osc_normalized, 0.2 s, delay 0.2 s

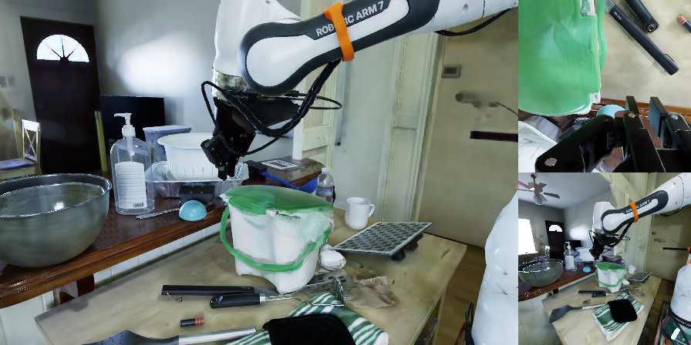R 513 154 325, 27 -12 -95, -2 99 -13, 19. Camera 7 617 518, 64 -72 -27, -74 -67 2

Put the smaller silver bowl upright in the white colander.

[0.056, 0.156, 0.042, 0.008, -0.009, 0.089, 0.58]
